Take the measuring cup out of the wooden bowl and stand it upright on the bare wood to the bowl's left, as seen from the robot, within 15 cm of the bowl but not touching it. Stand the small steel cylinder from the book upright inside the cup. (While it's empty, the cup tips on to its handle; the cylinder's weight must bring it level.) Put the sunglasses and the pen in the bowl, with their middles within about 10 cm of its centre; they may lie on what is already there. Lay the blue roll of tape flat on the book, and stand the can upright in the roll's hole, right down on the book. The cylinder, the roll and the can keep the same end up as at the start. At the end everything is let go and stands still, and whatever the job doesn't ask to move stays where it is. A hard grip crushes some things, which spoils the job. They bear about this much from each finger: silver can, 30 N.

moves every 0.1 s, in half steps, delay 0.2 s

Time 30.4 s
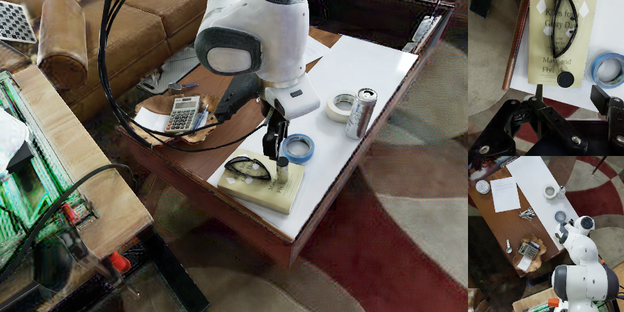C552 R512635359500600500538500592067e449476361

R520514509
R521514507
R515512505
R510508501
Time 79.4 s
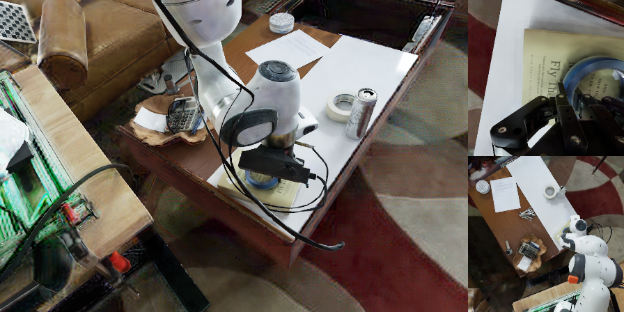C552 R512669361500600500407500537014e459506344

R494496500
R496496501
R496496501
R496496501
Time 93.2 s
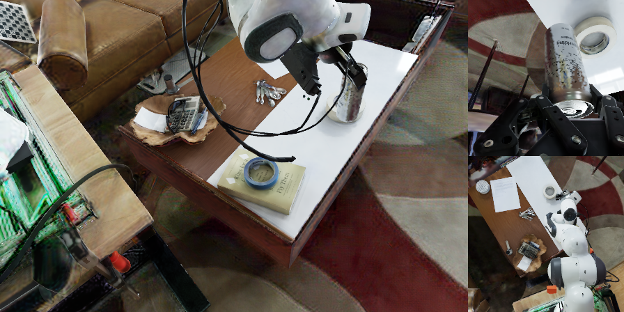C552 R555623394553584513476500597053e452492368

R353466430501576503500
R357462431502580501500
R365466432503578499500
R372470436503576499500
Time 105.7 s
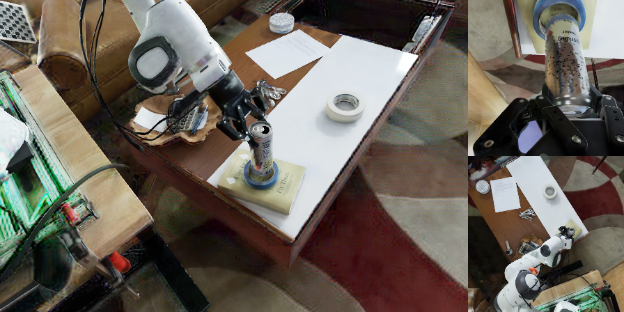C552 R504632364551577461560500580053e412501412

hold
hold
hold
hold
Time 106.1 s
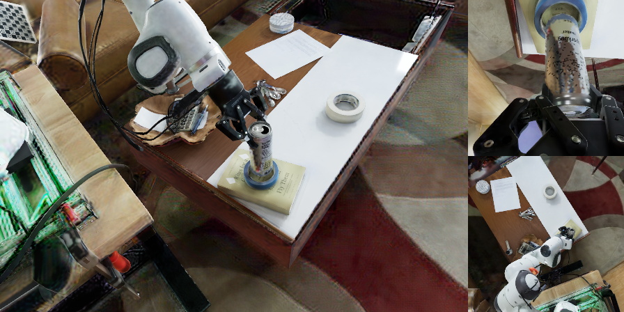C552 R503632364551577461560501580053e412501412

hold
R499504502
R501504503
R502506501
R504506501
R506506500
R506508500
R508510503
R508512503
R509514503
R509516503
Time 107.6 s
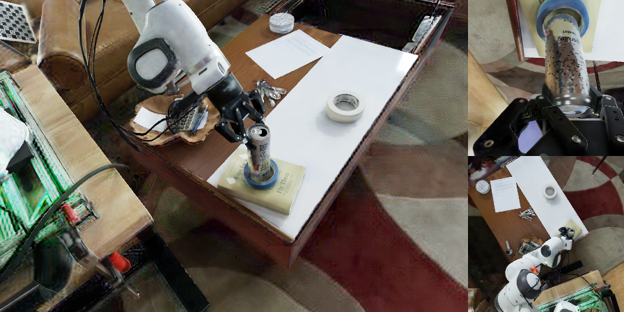C552 R502633364550578461561501579053e413501412

R513524498
R513528498
R514530496
R513532498
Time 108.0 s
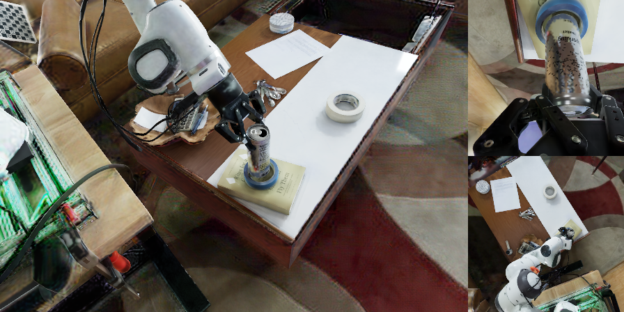C552 R502634364549578462561501579053e413502412

R514532496
R513532498
R514532496
R513532498
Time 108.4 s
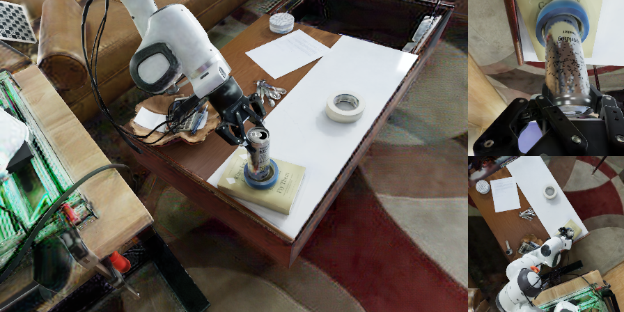C552 R502637364549578462560501580053e414504412

R514532496
R514532496
R514532496
R514532496
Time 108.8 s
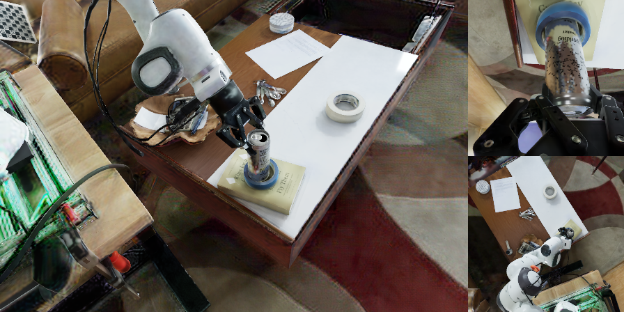C552 R502639364549578462560502580053e414506412

R500500500500500500500
hold
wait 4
R499500497500500500534
R499500497500500500534
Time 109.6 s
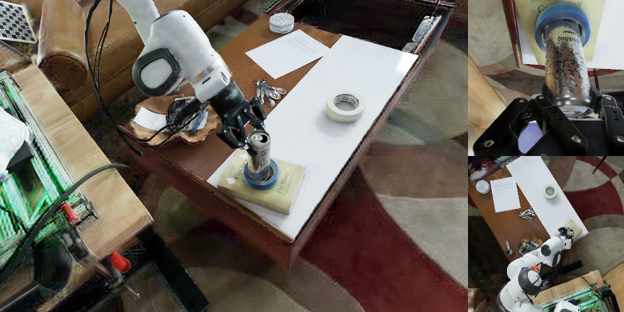C552 R502639364549578462560502580053e414506412

R501500498500500500532
R500500500500500500522
R502498501501500498512
hold
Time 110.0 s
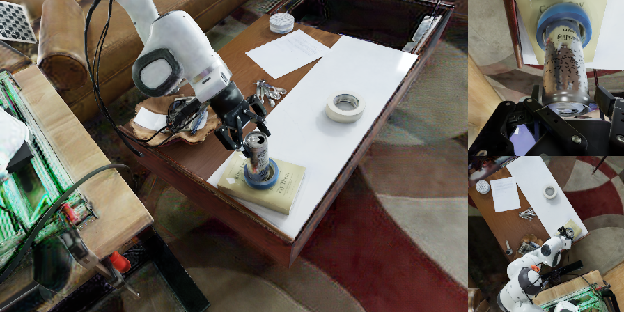C552 R502639364549578462559502580085e414506412

R497486503
R494474506
R485446512
R479424518
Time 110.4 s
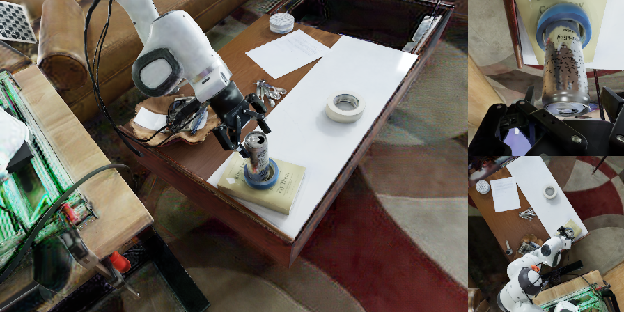C552 R502639364549578462560502580087e414504412

R476398521
R472384520
R472384514
R473390510
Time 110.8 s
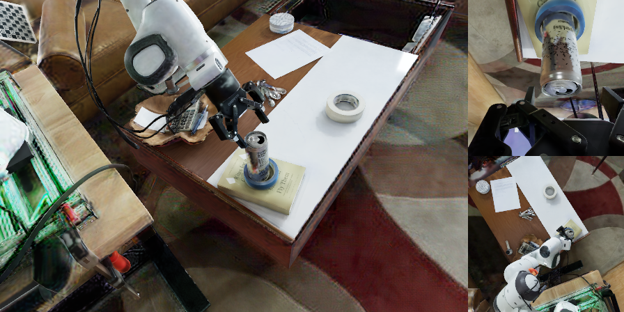C552 R501628366551577462559501581087e409496413

R479414505
R484434503
R489460500
R496478501
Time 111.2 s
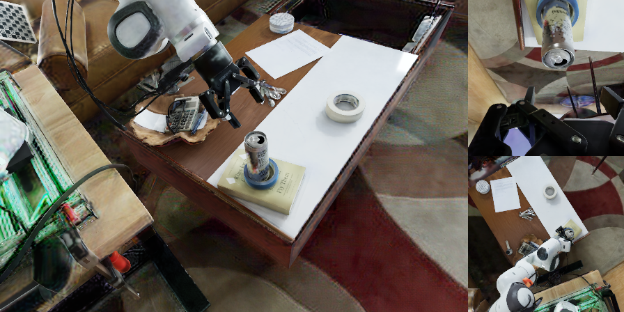C552 R498615368550578462560501580087e402486413

R499488502
R503490503
R504490506
R504490506
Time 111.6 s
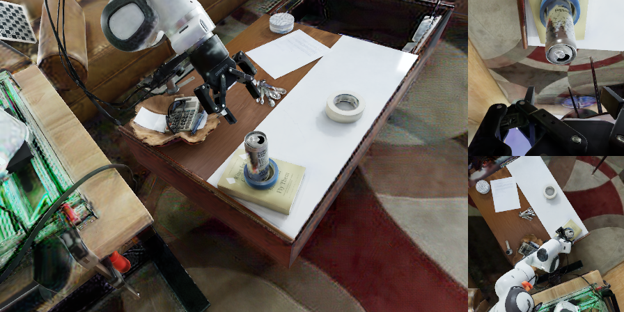C552 R497613367549578462560501580087e400483413

R506492508
R504496508
R504500506
R505502504
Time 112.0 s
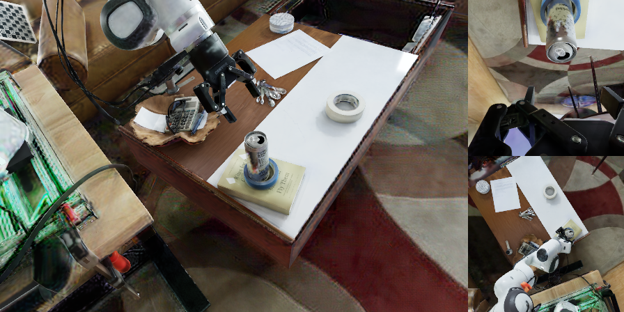C552 R497612367550578462560502580087e399483413

R506502500
R506502500
R504502499
R503504499
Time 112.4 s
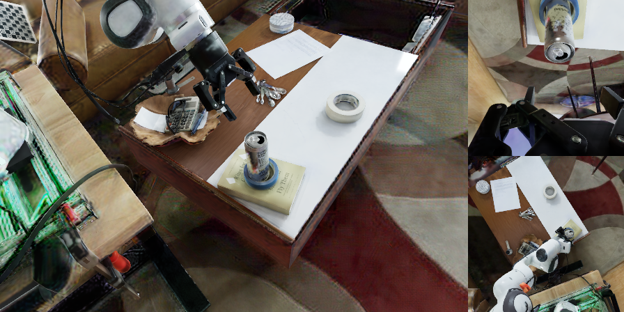C552 R497611368550578462559502581087e398483413

R503504497
R503504497
R503504497
R503504497
R501504498
R501502498
hold
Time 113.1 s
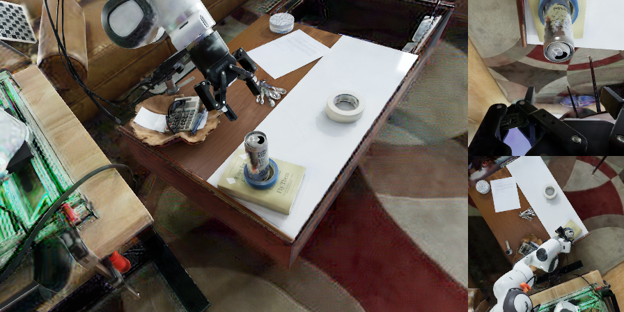C552 R497612368550578462559502580087e398483413

hold
hold
hold
hold
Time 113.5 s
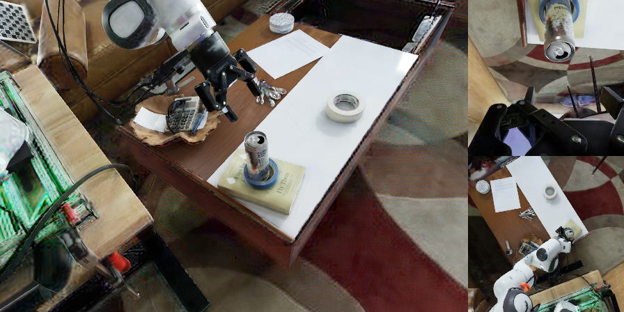C552 R497612367550578462559502580087e398484413

hold
hold
hold
hold
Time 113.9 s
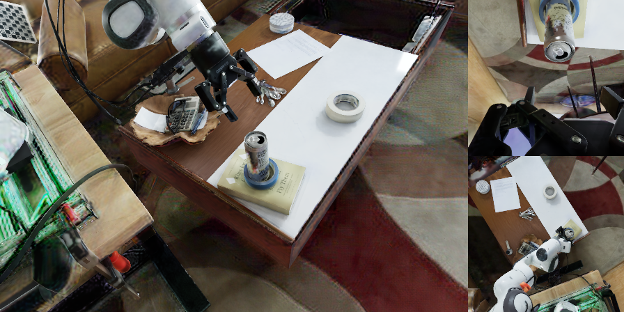C552 R497612368550578462559502580087e398484413

hold
hold
hold
hold
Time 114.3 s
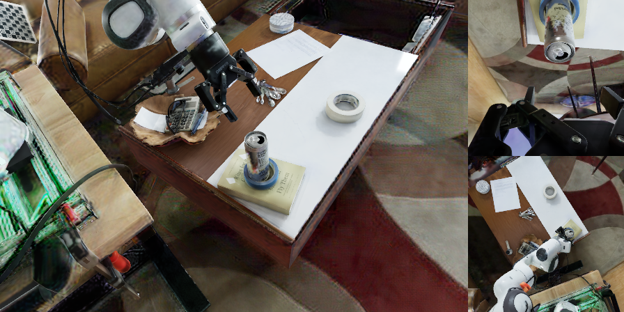C552 R497612368550578462559502580087e398484413

hold
hold
hold
hold
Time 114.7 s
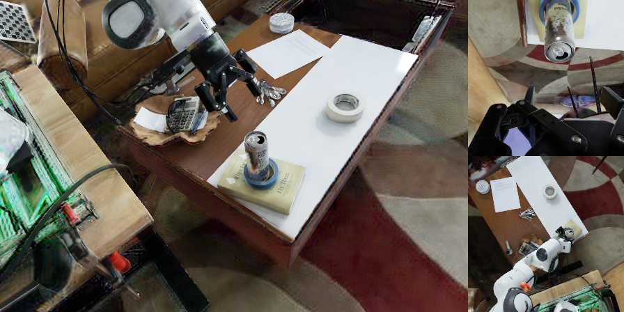C552 R497612368550578462559502580087e398484413

done
